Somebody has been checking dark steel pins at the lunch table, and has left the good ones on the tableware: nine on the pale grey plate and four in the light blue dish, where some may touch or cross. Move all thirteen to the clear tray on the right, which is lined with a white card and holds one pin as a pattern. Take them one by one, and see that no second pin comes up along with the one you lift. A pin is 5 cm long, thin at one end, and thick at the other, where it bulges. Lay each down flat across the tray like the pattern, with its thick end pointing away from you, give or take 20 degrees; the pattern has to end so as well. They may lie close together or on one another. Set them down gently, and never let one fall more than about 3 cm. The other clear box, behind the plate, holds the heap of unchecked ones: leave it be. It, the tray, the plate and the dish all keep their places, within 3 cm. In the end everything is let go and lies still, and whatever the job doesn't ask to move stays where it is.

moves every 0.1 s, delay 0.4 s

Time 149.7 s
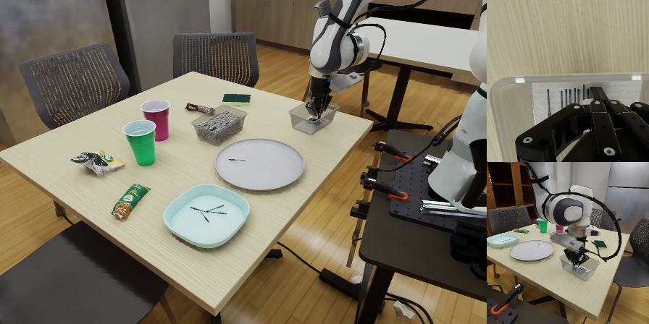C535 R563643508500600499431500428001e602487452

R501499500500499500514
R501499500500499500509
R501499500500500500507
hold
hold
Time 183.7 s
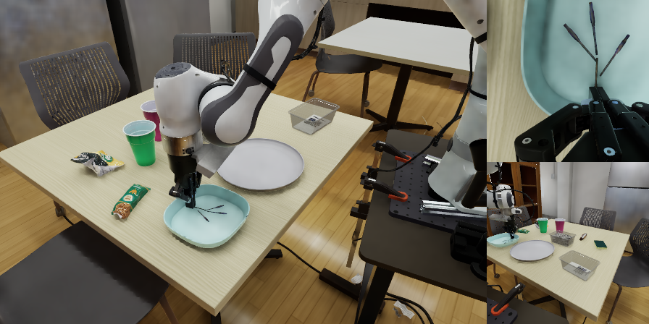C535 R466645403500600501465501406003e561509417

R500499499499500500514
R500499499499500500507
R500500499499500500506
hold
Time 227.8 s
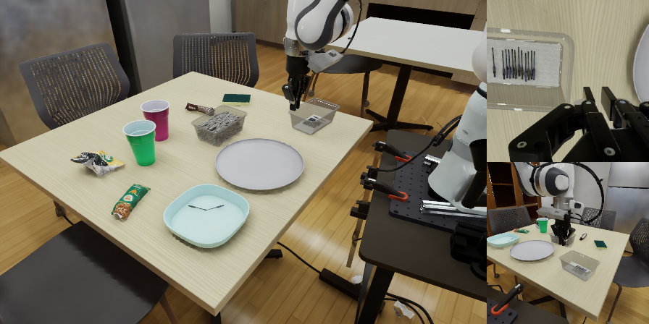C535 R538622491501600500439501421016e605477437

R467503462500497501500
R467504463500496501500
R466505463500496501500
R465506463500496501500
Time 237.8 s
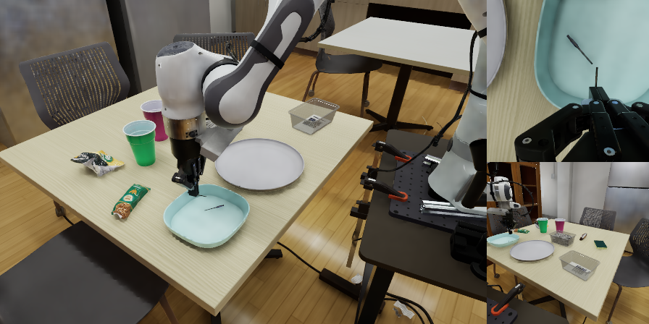C535 R470635404501600500465501406003e566501418

R536490536500504502498
R536490536500504502498
R535491536501503503498
R535491536501503503498
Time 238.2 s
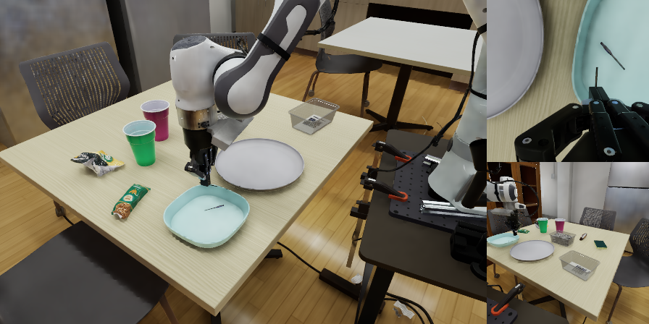C535 R477635414502600500462501408003e569498422

R535491536501504503498
R535491535500504503498
R534490535500504503498
R534490536501504503498
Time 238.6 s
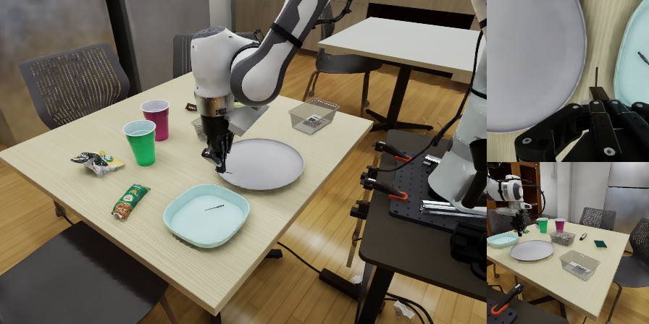C535 R486633426503600500458501409003e575492425

R534491536501503503498
R533491535501503503498
R533491535501503503498
R533491535501504503498
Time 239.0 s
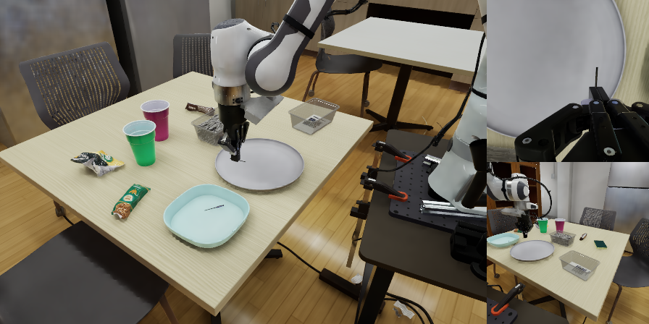C535 R496631438503600499454501411003e582487429

R532491535501504502498
R532491535501504502498
R531491536501504503498
R531491536501504503498
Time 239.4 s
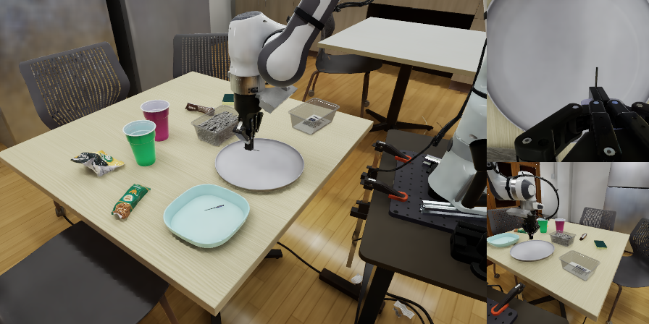C535 R506630449502600499451501413003e587484431

R531491536501503503498
R531491536501503503498
R531491535502503503498
R531492535502504503498
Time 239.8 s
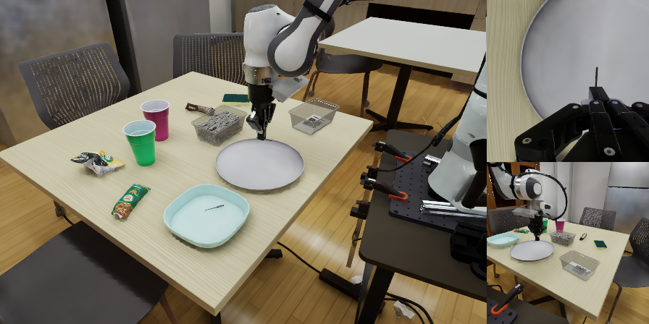C535 R514628459503600499447501415003e592482433

R530492535502504503498
R530492535502504503498
R530492536502504503498
R530492536502504502498
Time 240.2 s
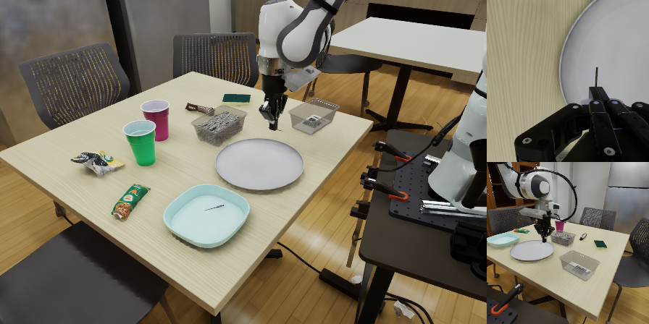C535 R523626470503600499444500417003e597480434

R530492537502503502498
R529492536501503502498
R530492536501503502498
R530492536501504502498
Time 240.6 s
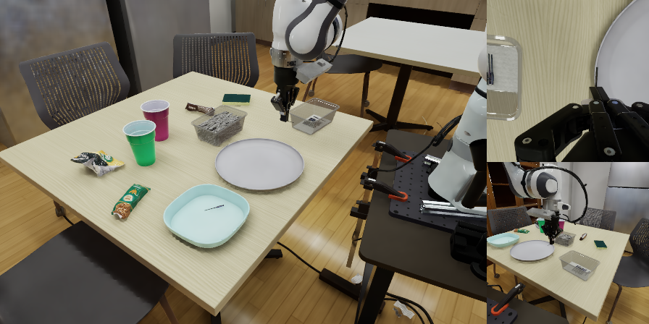C535 R533625483502600499440500420003e601478436

R531493536501504501498
R530493536501504501498
R528502535501504501498
R525510534501503500498
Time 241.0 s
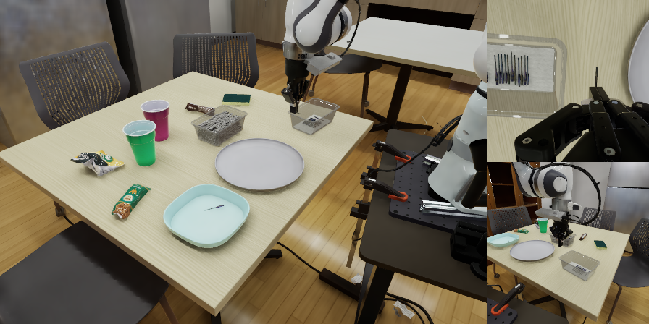C535 R542623494501600499437500422003e605477438

R518522527501503500498
R510534522501503501498
R502530516
R497533512
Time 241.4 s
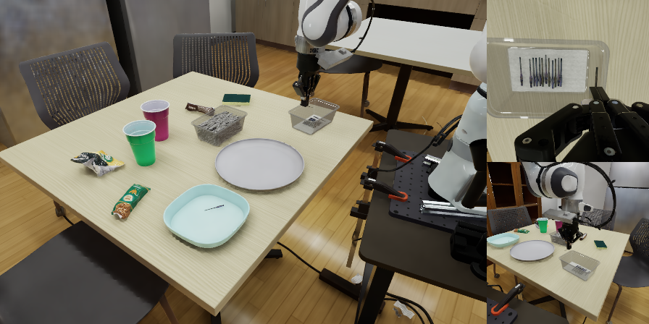C535 R551623503501600499434500425003e607478440

R495530511
R495524511
R495523511
R496521511
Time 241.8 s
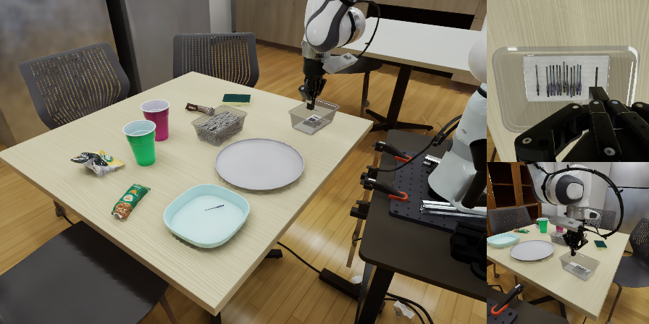C535 R556630507501600498432500427003e606481445

R496519510
R496515510
R496514510
R496513510
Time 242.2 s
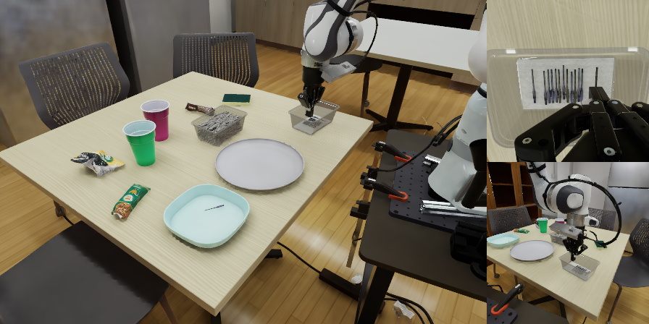C535 R556635507501600498431499427003e604484449

R496514510
R496512509
R496512509
R496512509
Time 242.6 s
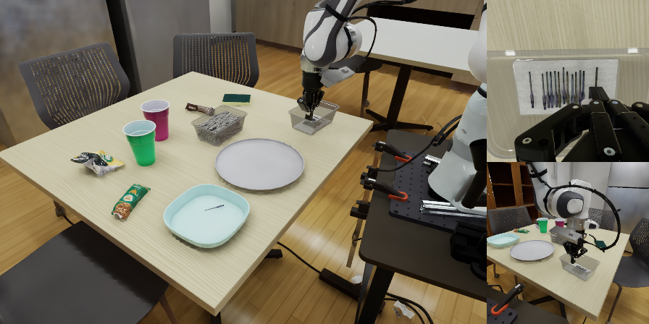C535 R556639507501600498431499427003e603486451

R496509509
R497507509
R497506509
R497505509503500500498
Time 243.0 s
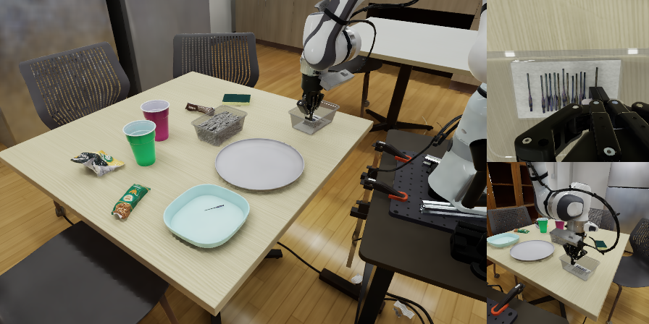C535 R556642507500600497431498427003e602487452

R497504509
R496504509
R497504507
R498504505
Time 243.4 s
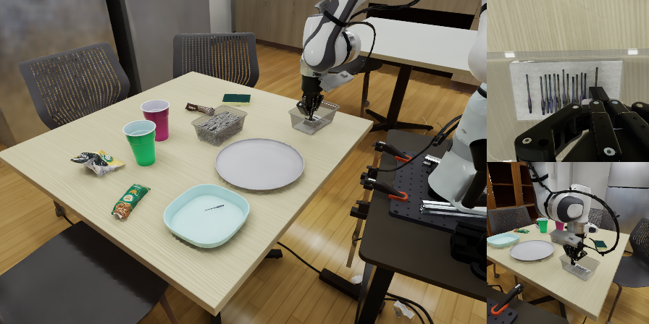C535 R556642507500600497431498428003e602488453

R499502502
hold
hold
hold
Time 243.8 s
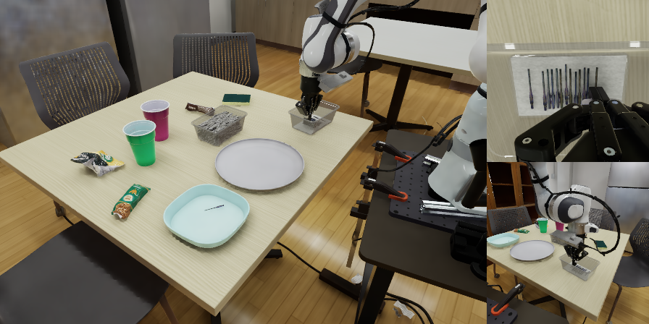C535 R555643509500600499432500427003e601489453

hold
hold
hold
R501499500500500500514
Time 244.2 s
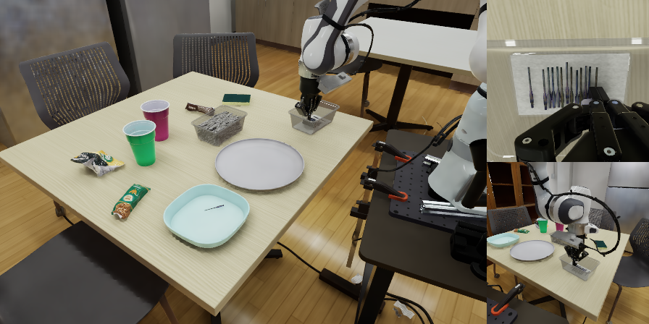C535 R555644509500600500431500427003e600489454

R501499500500500500507
R501499500500500500506
hold
hold
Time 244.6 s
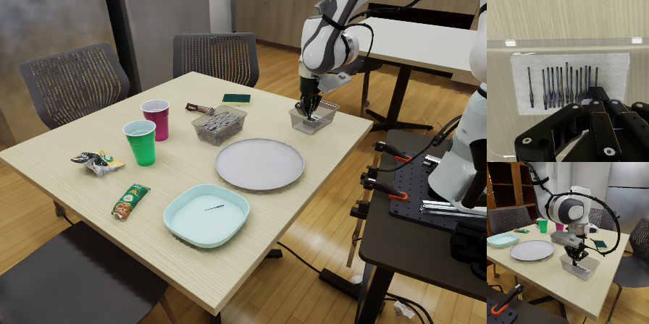C535 R555644509500600500431500428003e600489454

hold
hold
hold
hold
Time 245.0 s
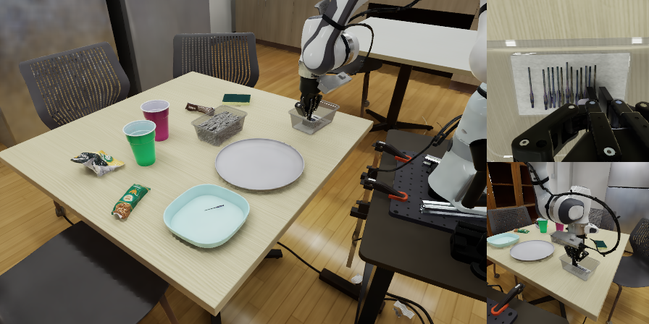C535 R555644509500600500431500428010e600489454

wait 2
R500485499
R500472499
R501459498500504500500
R502450494499508499500
R500448485498514499500
R496450477498517500500
R488461465497519500506
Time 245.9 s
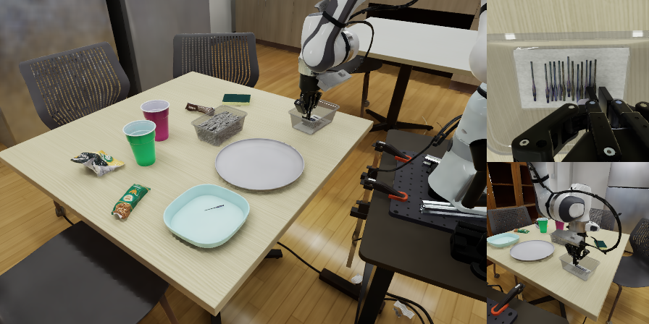C535 R554640511500600501431501428010e601487452

R482472457497520500506
R478486451497521500505
R477496449497521500500
R477502450497521500500
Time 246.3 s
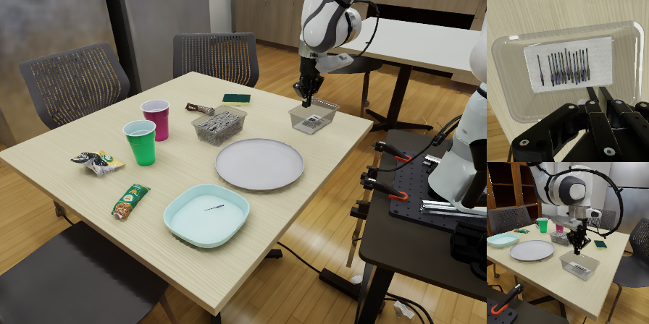C535 R553626510500600503423502437010e605481444

R477503452497522501500
R477503454498522501500
R476503455498522501500
R475503455499521501500
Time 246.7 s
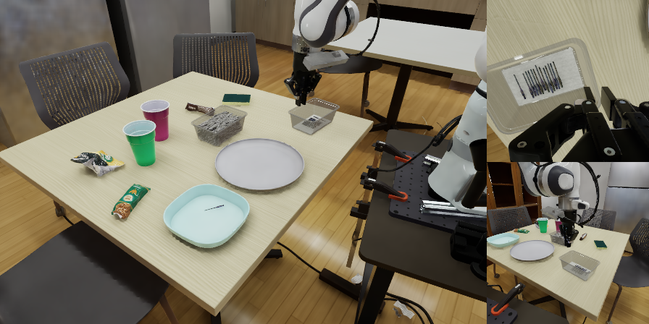C535 R544621497501600502411502455016e605476436

R474503456499521501500
R474503456499521502500
R475503457499522501500
R476504457499522501500
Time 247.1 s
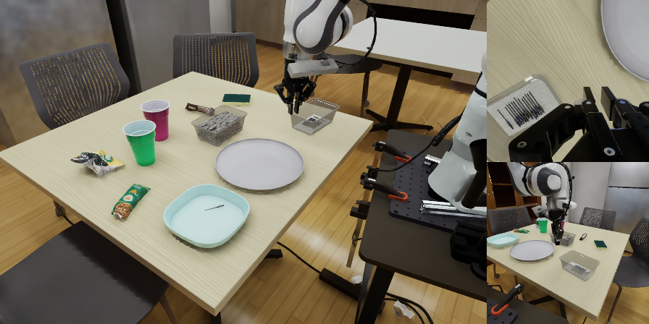C535 R538622485501600501404502472016e603476433

R475504457499522501500
R475505457499521501500
R475506458499521501500
R474507459499521501500
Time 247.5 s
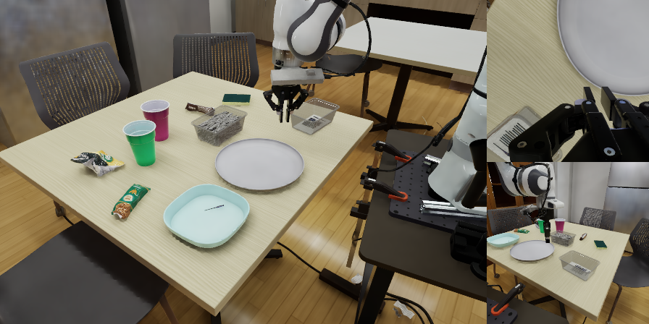C535 R529622473501600501400501492016e600476429

R473508459499521501500
R472509460498521500500
R470510460498521500500
R469511461498521500500
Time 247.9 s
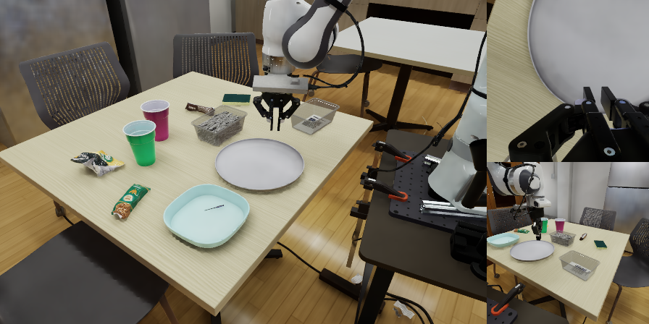C535 R522622460501600501401500512016e597476425

R468511461498522500500
R468511460498522499500
R468511460498522499500
R468511459498521499500
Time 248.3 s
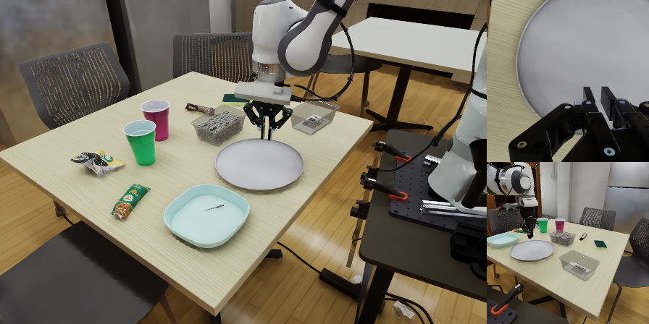C535 R513623446500600501406499534016e594477420

R469511459498521498500
R470511459498522498500
R470511459497522498500
R470511458497522498500
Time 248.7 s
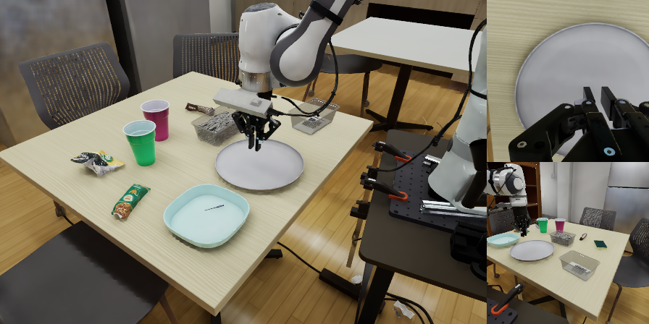C535 R505624434498600502415498553016e589479417

R470511458497522497500
R470514458498521497500
R470516458498521497500
R472523462498521497500
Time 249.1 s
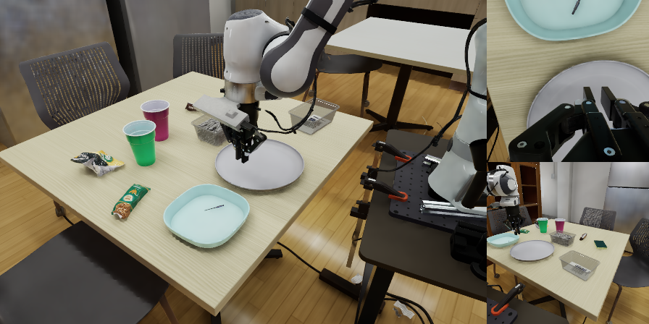C535 R497625422498600502428497569016e585481412

R474528465497520497500
R482525477498515497500
R486529484498513497500
R490531489498513498500
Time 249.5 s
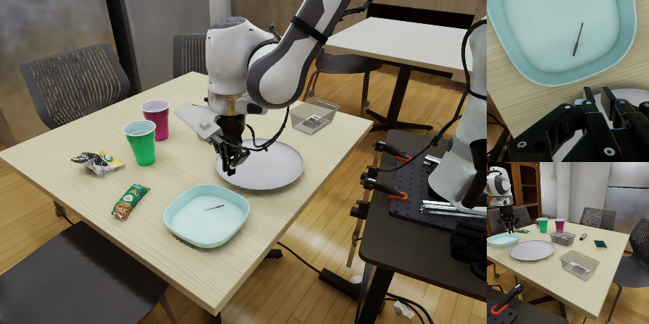C535 R490626412498600502441497581016e580484408

R492527491498511498500e482520483
R493527493498509499500e483520481
R493525493498507499500
R494523493498505500500
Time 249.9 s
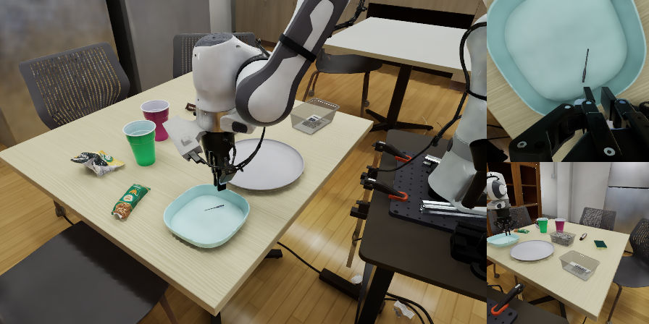C535 R485632405499600502453498588016e575489404

R494519495498503500500
R494518497e490514487
R495517497e490514486
R495517495
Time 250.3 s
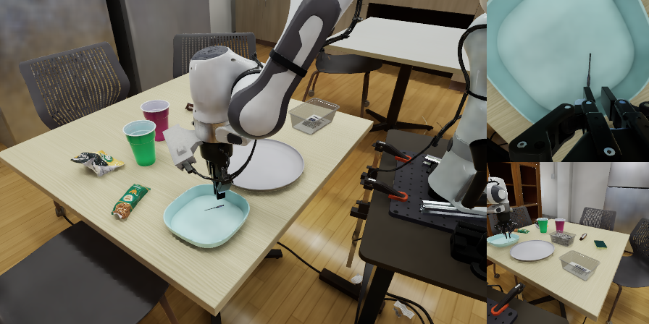C535 R485638404500600501462499592016e571493400

R495516494
R495516495
R495516497
R495514497e492512491
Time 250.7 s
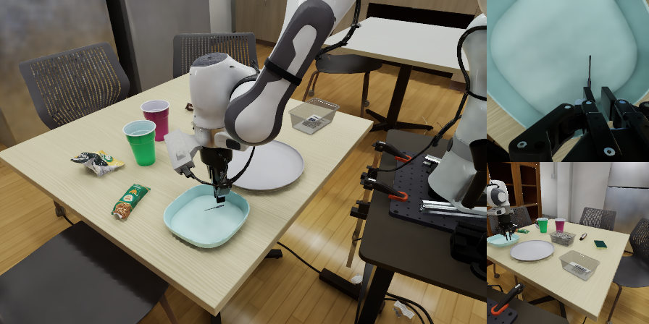C535 R485641404501600501464499593016e570495398

R495512497e493510491
R495510496
R496508495
R496508495
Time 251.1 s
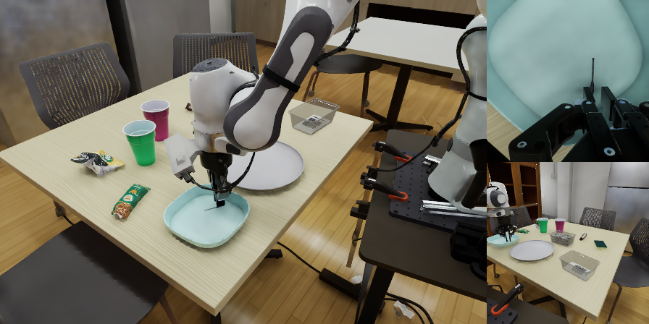C535 R485643404501600501464499593016e569497396

R496508496
R497507497
R498506498
R498503499
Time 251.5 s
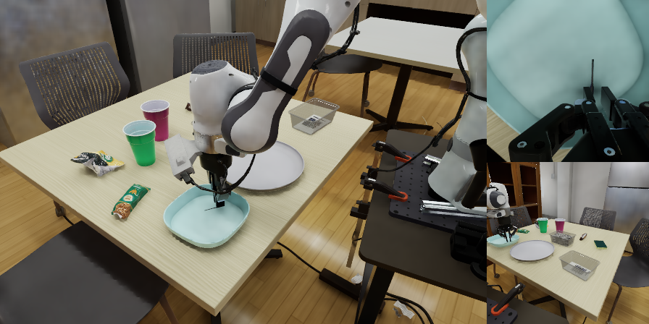C535 R484643404500600501464499593016e568498395

hold
hold
hold
hold
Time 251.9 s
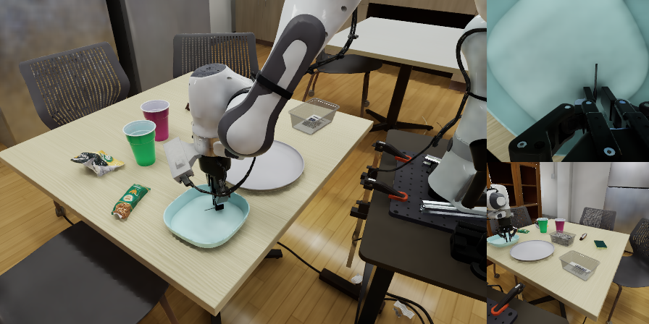C535 R484645403500600500463500593016e567499394

R502499500
R502499500
R502499500
R502499500
